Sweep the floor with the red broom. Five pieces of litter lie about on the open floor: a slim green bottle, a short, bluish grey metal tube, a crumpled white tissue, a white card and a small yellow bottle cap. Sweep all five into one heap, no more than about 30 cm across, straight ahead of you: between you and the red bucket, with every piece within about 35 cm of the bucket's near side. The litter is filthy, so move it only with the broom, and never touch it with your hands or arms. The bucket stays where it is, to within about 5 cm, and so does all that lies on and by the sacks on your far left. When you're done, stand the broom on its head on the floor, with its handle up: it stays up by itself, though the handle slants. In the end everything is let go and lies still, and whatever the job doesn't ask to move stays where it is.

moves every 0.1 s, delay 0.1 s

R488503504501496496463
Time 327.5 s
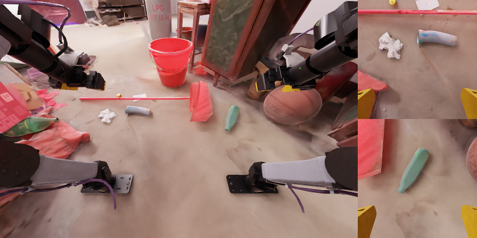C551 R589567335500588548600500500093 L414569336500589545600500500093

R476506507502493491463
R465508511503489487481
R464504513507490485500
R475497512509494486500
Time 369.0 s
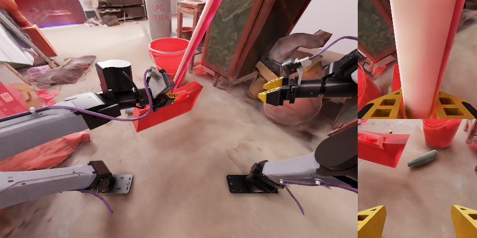C551 R581569335433546558565501576070 L497567331581523554540546420023

L467496518499467499490
L466497517499467499490
L464497517499467499490
L462496517499466499490
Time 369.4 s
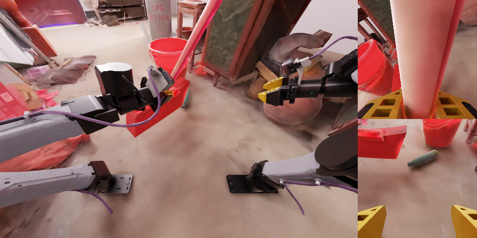C551 R581569335433546558565501576070 L492567335564524573558547434023

L460496515499466499490
L459497513499466499490
L457497512499466499490
L455498510500466499490
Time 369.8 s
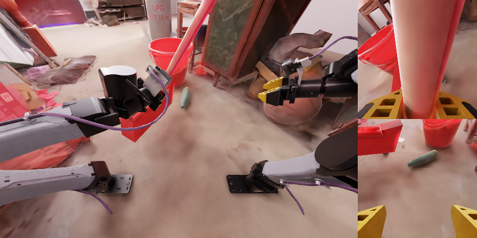C551 R581569335433546558565501576070 L484567339542524588574548452023

L454499508500466499490
L453501505499466499490
L451504503499466500490
L450507501499466501490
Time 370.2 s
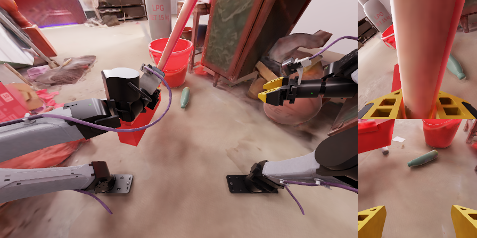C551 R581569335433546558565501576070 L474567341517522596585546475023

L448508498499465501490
L447509495498465502490
L446510493498466503490
L447508492498467503490
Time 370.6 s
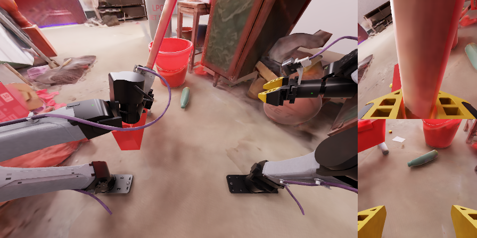C551 R581569335433546558565501576070 L463569341490522597590544499023

L456502492499473503490
L460499492500476504490
L460499492500477505490
L460499492499477506490
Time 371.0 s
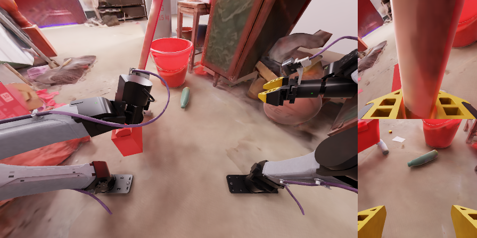C551 R581569335433546558565501576070 L456572340473523594590542515023

L462499492499479507490
L467497492499482507490
L469497491499484508490
L470496491499485509490
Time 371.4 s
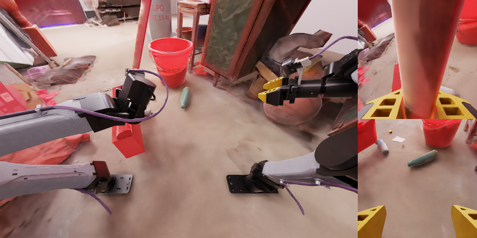C551 R581569335433546558565501576070 L451573340463524590588540526023

L469496491499485509490
L468495491499484510490
L469494491499484510490
L472493491499486511490
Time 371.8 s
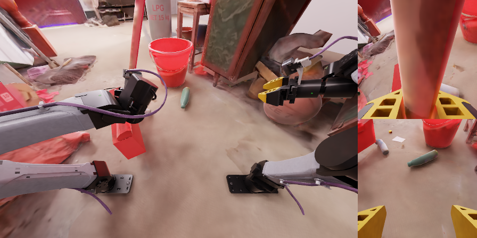C551 R581569335433546558565501576070 L448574340457526587587538531023

L474492490499488511490
L476491490500490512490
L477489491500491512490
L478489492500491513490
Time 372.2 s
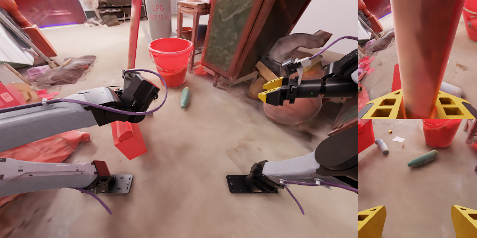C551 R581569335433546558565501576070 L447575340455527585586537534023

L478489492500491513490
L480490492499492512490
L483494492498494512490
L487498493497496511490
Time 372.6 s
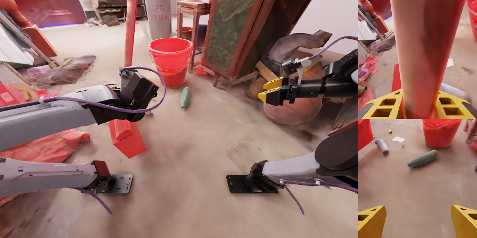C551 R581569335433546558565501576070 L444572340450523584584538539023

L490502494496497510490
L493503495496498508490
L495504496496499506490
L497503498497500503490
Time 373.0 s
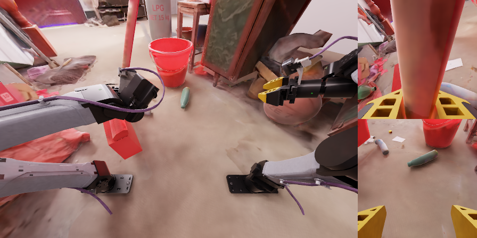C551 R581569335433546558565501576070 L442572338446521582580544541023

L499501499
hold
hold
hold
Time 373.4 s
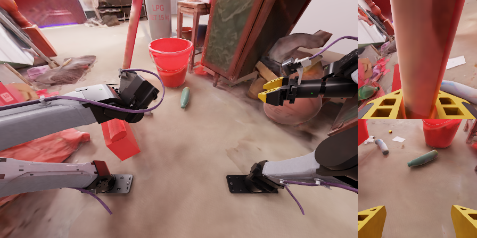C551 R581569335433546558565501576070 L441572338445521581578547541023

hold
L501515500
L501530499
L501532499
L502541499
L503542500501501497490
L504539500502501497490
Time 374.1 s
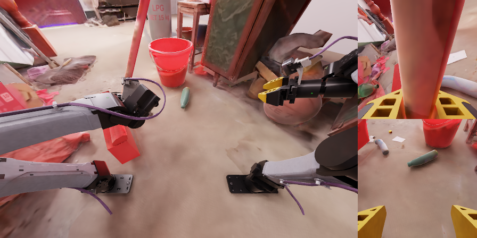C551 R581569335433546558565501576070 L440580337445521581577549540023

L505534502501502497490
L506527503502502496490
L506522508502502496490
L507520512500503497490
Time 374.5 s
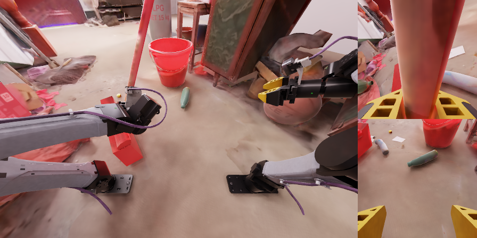C551 R581569335433546558565501576070 L441588337445521581578547541023

L509515521500502497490
L511511529500502497490
L515509537500502497490
L519505544501503496490
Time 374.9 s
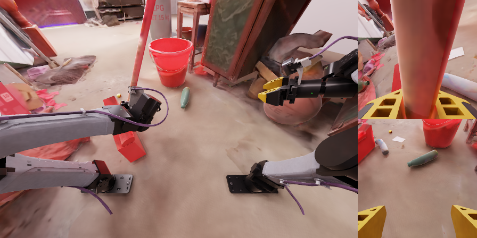C551 R581569335433546558565501576070 L441592343443521579577547543023

L520500539502505494490
L523496542504506492490
L526496544504507492490
L526497542504507492490
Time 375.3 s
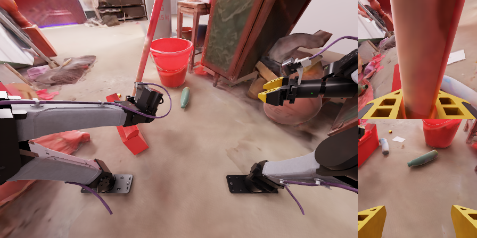C551 R581569335433546558565501576070 L443593353440521577575549545023

L529496543504508491490
L530495544505509491490
L528496540504509492490
L532496541505510492490
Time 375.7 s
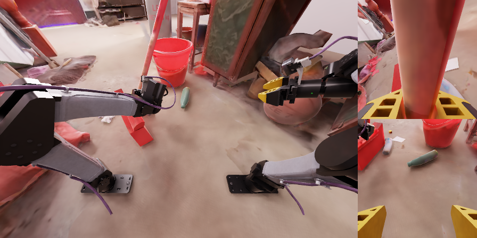C551 R581569335433546558565501576070 L447592365440521577575549545023

L535496541504511493490
L533495538505510493490
L538495536505512492490
L543494535505514492490
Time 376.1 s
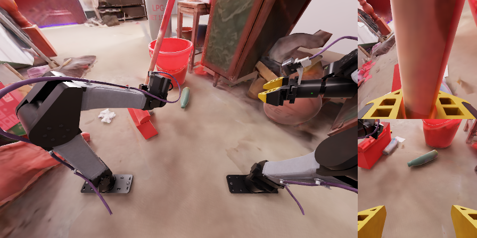C551 R581569335433546558565501576070 L453592374442521579576549543023

L541494531505514492490
L549494527506517491490
L554493524506519491490
L554493520506519492490
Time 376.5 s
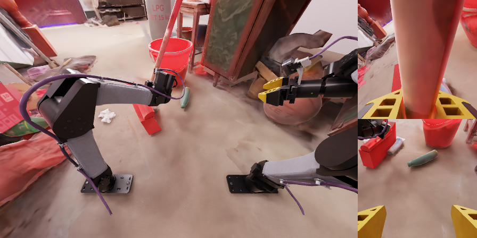C551 R581569335433546558565501576070 L459593381446521581578549539023

L562492517506522491490
L567491513506524490490
L562491511506523490490
L565491508506524490490
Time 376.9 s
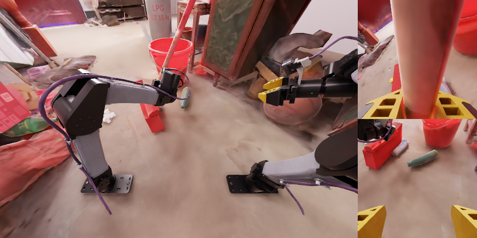C551 R581569335433546558565501576070 L470592384454522586581550530023

L567490506506525490490
L562491506506523491490
L567490503506524490490
L571489501506526490490
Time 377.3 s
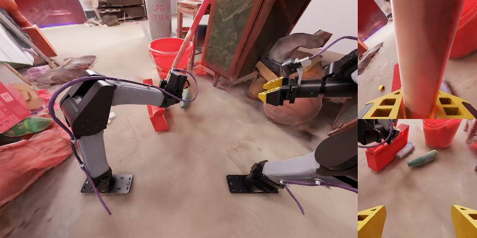C551 R581569335433546558565501576070 L481592385465522591584550520023

L564489501506524489490
L562488500506524489490
L560488499506523489490
L539478496506519490490
